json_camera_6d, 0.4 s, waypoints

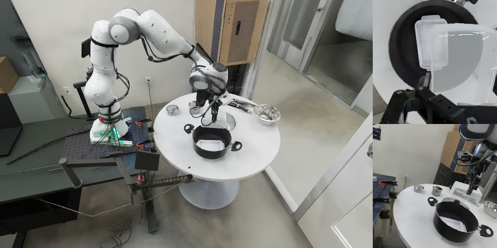R 158 -40 1189, 2 64 77, 10 -76 64, 79. Camera 1022, 0 -74 -67
{"arm": {"position": [0.158, -0.040, 1.189], "rotation": [-0.995, -0.068, 0.080, 0.103, -0.762, 0.639], "gripper": 0.079}}

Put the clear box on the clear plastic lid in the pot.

{"arm": {"position": [0.157, -0.031, 1.182], "rotation": [-0.999, -0.031, 0.030, 0.043, -0.705, 0.708], "gripper": 0.040}}
